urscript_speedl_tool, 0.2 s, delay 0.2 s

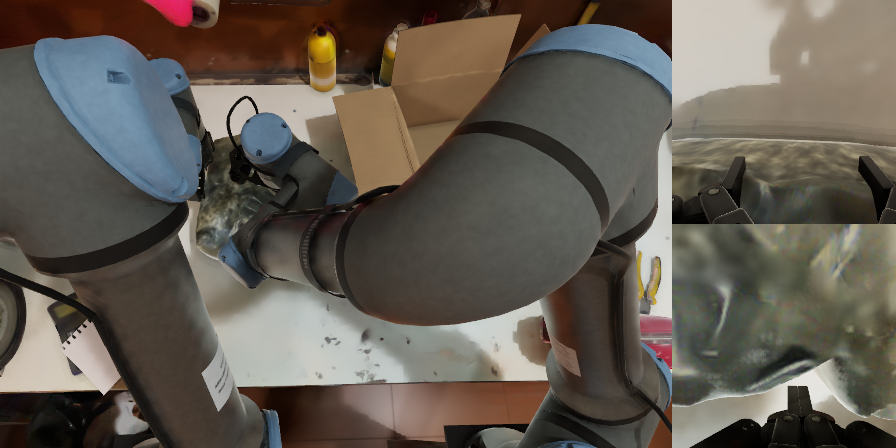R -77 816 460, 6 97 22, 33 -22 92, 1. L -272 824 495, -2 100 -4, 9 4 100, 76. Camera 908, 1 90 44, 100 -2 0

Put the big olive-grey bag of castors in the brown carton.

speedl(in_tool([0.001, 0.028, -0.018, 0.00, 0.00, -0.02]), a=5) # right
rq_move(253) # right
speedl(in_tool([-0.006, 0.016, -0.025, 0.00, 0.00, 0.00]), a=5) # left
rq_move(33) # left
